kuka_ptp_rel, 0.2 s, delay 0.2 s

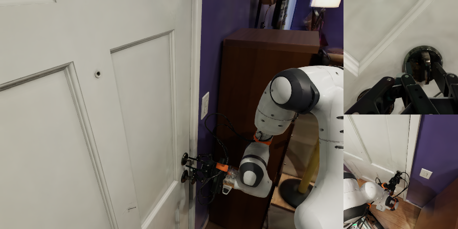R joints -32 26 11 -149 135 97 -44, 556 -12 -74, 93 38 0, 27 -65 71, 35. Camera 21 501 623, 68 -53 -51, -63 -77 -3

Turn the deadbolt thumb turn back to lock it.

PTP_REL {A1 0.12, A2 -0.07, A3 0.00, A4 -0.01, A5 0.25, A6 0.04, A7 -0.09}
GRIP(35.3)
